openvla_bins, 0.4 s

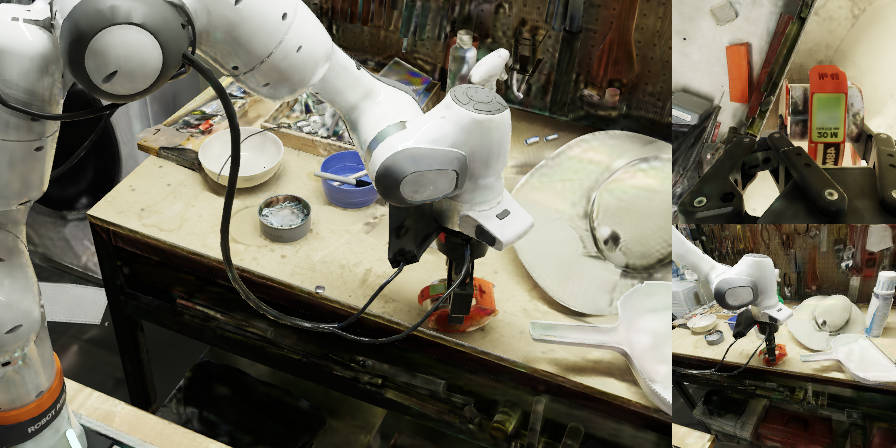R 169 114 1288, 0 77 64, 6 -64 76, 56. Camera 939, 0 -77 -64

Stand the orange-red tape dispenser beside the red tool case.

115 94 107 128 128 128 46
